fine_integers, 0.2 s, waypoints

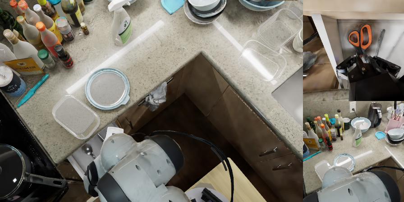R 464 16 -107, 20 6 -98, -2 100 5, 23. Camera 221 -22 1258, 22 -17 -96, -62 -78 0
46437,1607,-10682,-208,29369,799,2274

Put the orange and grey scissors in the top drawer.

48021,1500,-11129,-342,29049,867,3649
